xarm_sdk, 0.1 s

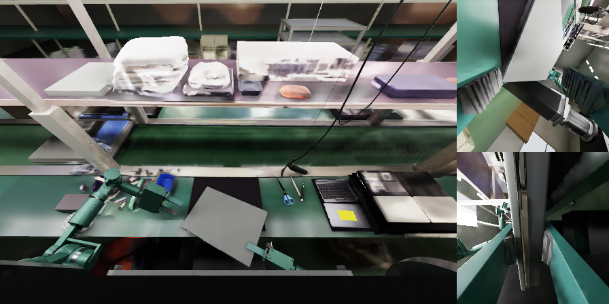R 157 -92 56, 45 88 -15, -6 -14 -99, 23. L 313 256 96, -22 -86 -46, 24 -51 83, 76. Base. Camera 60 1 821, 64 0 -77, 0 -100 0
right.set_servo_cartesian([157.4, -92.4, 56.2, -98.8, -0.3, -26.9])
right.set_gripper_position(248)
left.set_servo_cartesian([312.7, 255.6, 96.4, 119.2, 18.6, -4.5])
left.set_gripper_position(808)
base.move(0.0, 0.0, 0.0)

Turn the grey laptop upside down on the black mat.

right.set_servo_cartesian([157.8, -92.3, 58.8, -98.8, -0.2, -26.7])
right.set_gripper_position(0)
left.set_servo_cartesian([312.7, 255.6, 96.4, 119.2, 18.7, -4.4])
left.set_gripper_position(800)
base.move(-0.1, -0.1, 0.0)
